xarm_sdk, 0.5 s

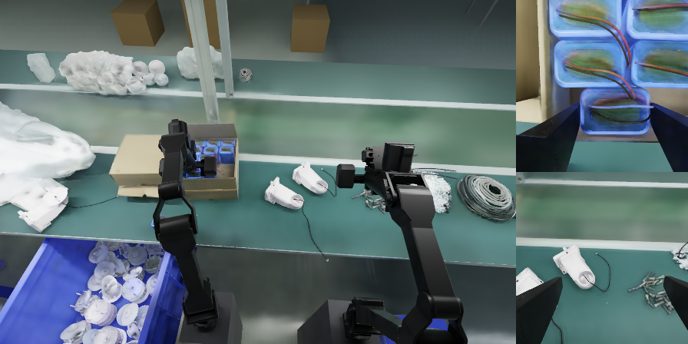R 352 -212 302, 79 2 -61, 4 -100 1, 86. L 421 328 145, 31 3 -95, 11 -99 0, 53. Camera -123 65 876, 61 3 -79, 6 -100 1
right.set_servo_cartesian([352.1, -212.1, 301.7, 179.1, -52.4, 2.8])
right.set_gripper_position(850)
left.set_servo_cartesian([421.1, 328.1, 145.5, 179.9, -17.9, 6.2])
left.set_gripper_position(521)

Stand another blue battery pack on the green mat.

right.set_servo_cartesian([352.1, -212.1, 301.9, 179.1, -52.4, 2.8])
left.set_servo_cartesian([419.2, 327.4, 219.4, 179.8, -20.8, 6.1])
left.set_gripper_position(336)
